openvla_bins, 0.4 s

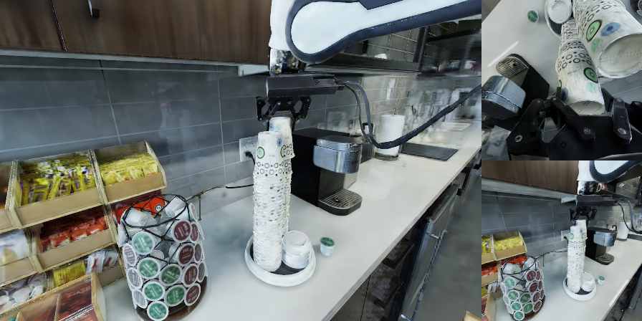R 114 -91 575, 4 74 67, -100 5 0, 68. Camera 526, -5 -95 -32

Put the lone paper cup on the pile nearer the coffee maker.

129 136 131 128 128 128 197
